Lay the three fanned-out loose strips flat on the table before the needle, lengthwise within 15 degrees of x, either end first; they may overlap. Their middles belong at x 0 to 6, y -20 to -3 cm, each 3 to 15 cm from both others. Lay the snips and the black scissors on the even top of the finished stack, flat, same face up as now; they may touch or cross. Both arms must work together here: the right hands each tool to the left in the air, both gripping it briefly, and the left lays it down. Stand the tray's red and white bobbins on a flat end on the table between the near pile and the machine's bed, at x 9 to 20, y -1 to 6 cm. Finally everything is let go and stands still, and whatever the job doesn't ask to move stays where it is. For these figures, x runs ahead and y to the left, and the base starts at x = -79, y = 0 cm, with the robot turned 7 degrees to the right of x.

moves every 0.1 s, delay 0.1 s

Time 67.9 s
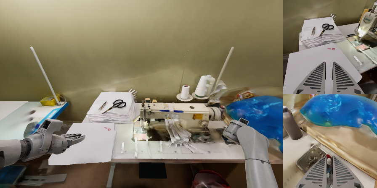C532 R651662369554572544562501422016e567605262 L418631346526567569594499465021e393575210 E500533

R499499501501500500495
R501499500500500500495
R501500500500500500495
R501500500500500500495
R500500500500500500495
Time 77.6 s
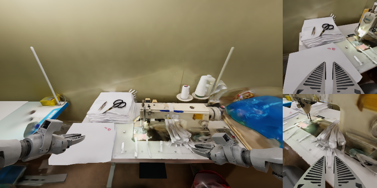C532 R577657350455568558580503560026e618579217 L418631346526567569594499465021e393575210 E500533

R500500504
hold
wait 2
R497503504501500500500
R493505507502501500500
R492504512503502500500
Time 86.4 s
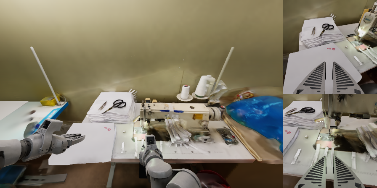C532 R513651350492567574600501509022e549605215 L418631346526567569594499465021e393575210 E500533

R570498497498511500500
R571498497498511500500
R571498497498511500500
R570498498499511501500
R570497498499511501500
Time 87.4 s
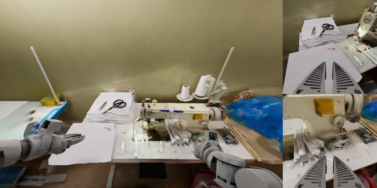C532 R588648348522570568595501469022e552606220 L418631346526567569594499465021e393575210 E500533

R569496504499512501500e515508533
R571496508499515499500
R570496513499518500500
R567498520500523501500
R566498526501527500500e488494571
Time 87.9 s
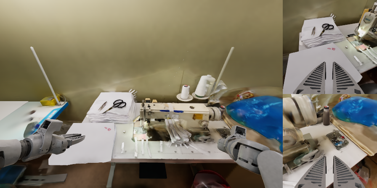C532 R624648351540572556581500442022e554607241 L418631346526567569594499465021e393575210 E500533

R562498532502529500500
R561498534502531501500
R547500533502526501500
R533501532502520501500
R520508525501512501500e494476544
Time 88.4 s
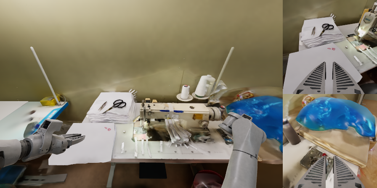C532 R651651364562572532546501411022e550600272 L418631346526567569594499465021e393575210 E500533

R509511523501506500500e492480532
R496512520
R497510512
R500505505
R502500502
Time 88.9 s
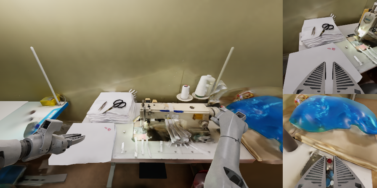C532 R652656371563571530541501409022e549594282 L418631346526567569594499465021e393575210 E500533

R503498501
R502498500
R502498500
R502498500
R502499500
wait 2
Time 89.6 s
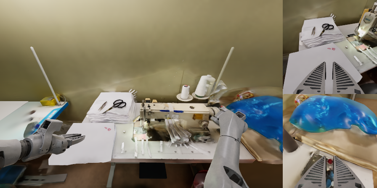C532 R652655372564571530541501409022e549594283 L418631346526567569594499465021e393575210 E500533

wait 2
R501505500500501500495
R503510500500501501495
R502510501500500501495
R501508501
R500507501
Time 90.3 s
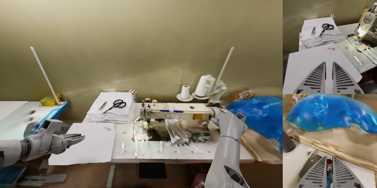C532 R653659372563572529540502408015e550594283 L418631346526567569594499465021e393575210 E500533

R499508500e496498502
R500507500e496497503
R498505503
R498505502
R498504500
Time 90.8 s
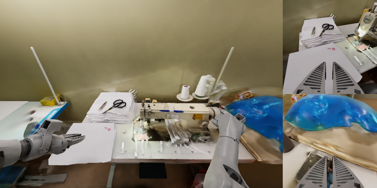C532 R655660372564571529540502408015e550593284 L418631346526567569594499465021e393575210 E500533

R498504500499499500495
R497504500499499500495
R496504500500499501495
R496504501500499501495
R496504500499500501495
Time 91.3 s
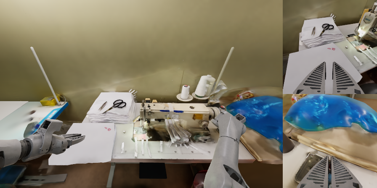C532 R655660372564571529540502408000e550593284 L418631346526567569594499465021e393575210 E500533

R497504499
hold
hold
R500500500500500500507
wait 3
R500494500500500500514
R500488500500500500507
R499485500500500500523
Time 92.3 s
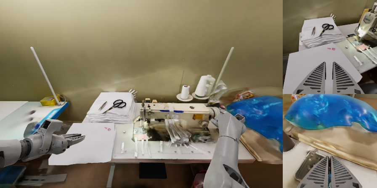C532 R654659372563572529540501408008e549593284 L418631346526567569594499465021e393575210 E500533

R497485499501500500520
R498491500501500500512
R499497500
hold
hold
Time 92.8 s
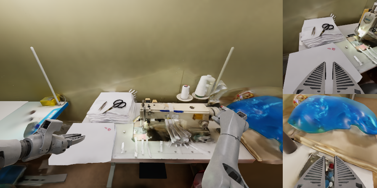C532 R654655371563572529540502408028e549593284 L418631346526567569594499465021e393575210 E500533

hold
R499501500500497500500
R498503499500495500500
R498504497500493499495
R497505497500491499495
R497506495499491500494
R497506495499491500495
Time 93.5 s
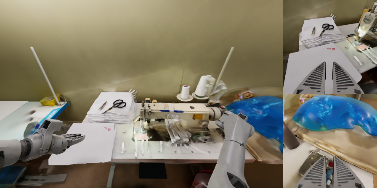C532 R652657370560572536550502414021e550597278 L418631346526567569594499465021e393575210 E500533

R498505497500493500494
R499505497500495500500
R499504499500496500500
R498505500
R498505501
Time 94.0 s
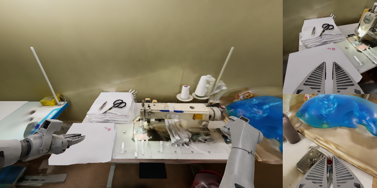C532 R652659369557572540556502418015e553600274 L418631346526567569594499465021e393575210 E500533

R498505502
R499505502
R499505502e505503494
R498504501e505503495
R501502499
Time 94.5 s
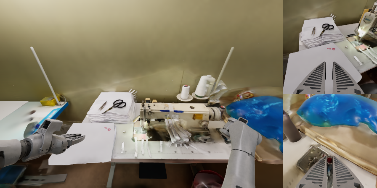C532 R652662369556572541557502418015e554601272 L418631346526567569594499465021e393575210 E500533

hold
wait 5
R500500500500500499495
R500500500500500500495
R500501499500500500495
R501500499500500500495
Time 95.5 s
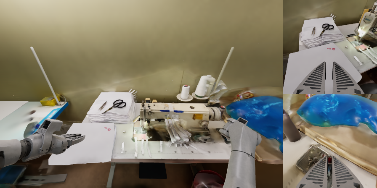C532 R652662370557571541557502418012e554601272 L418631346526567569594499465021e393575210 E500533

R501500499500500500495
R501500499500500500507
hold
hold
hold
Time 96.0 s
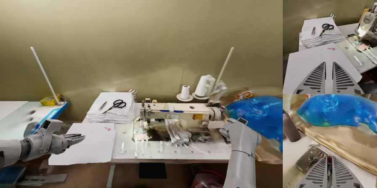C532 R652662369557571541557502418012e554601272 L418631346526567569594499465021e393575210 E500533

R500494500
R500488500
R497483498500499500500
R494481498500496500500
R484483489500487500500
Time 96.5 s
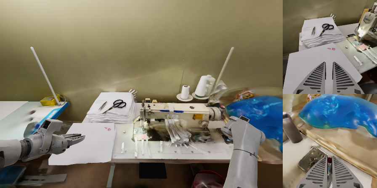C532 R651656369556572542559502420012e556603267 L418631346526567569594499465022e393575210 E500533

R473486480500479500500
R465488471499473499500
R460487467498469498500
R455490469498471498500e545506428
R452492472499475498500e540498434
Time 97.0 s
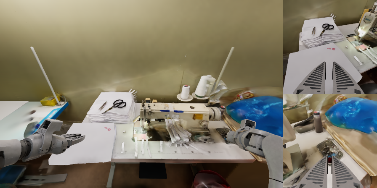C532 R631648359529571564590503456012e566608244 L418631346526567569594499465022e393575210 E500533

R449496478499481498500
R440498486500485499500
R430499494500487500500
R429499496501489500500e495497476
R431500496501490500500e496496478
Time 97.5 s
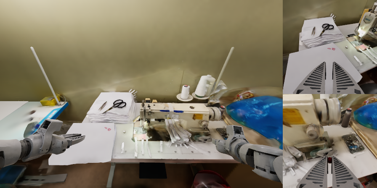C532 R599646353511571570598502482012e571607224 L418631346526567569594499465022e393575210 E500533

R433500496501490499500
R431499497501491500500
R433498497501491500500
R432497498501491500500e499499495
R433497499501491500500e502500499
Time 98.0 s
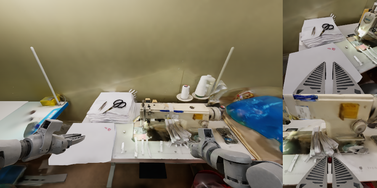C532 R563647350498571571600502500012e567606218 L418631346526567569594499465022e393575210 E500533

R434496501502490500500
R433496501502490500500
R433497501502491500500
R433496502502491500500
R433495503502491500500
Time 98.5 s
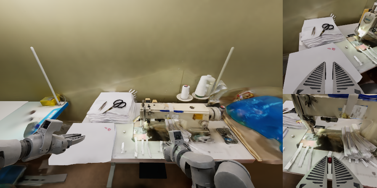C532 R527647349485570570598502519012e563607220 L418631346526567569594499465022e393575210 E500533

R433495503502491500500
R434497507502492500500
R436498512501492500500
R442500525500495500500
R446503534500496499500
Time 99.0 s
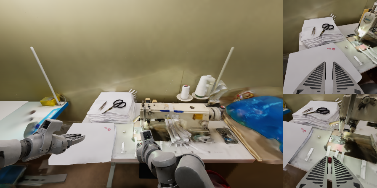C532 R493648352475570567594502534012e553607232 L418631346526567569594499465022e393575210 E500533

R451504544499498499500
R456504551
R462505545500500500500
R470507537
R481512526
